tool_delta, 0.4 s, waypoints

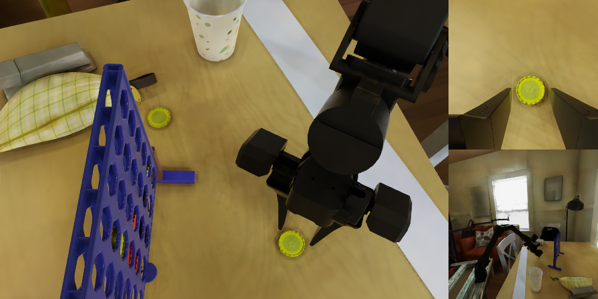R 86 496 149, -26 84 -48, -88 0 48, 36. Camera 532, 0 89 46, 100 0 0

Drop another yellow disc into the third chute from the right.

R500500506500500500508
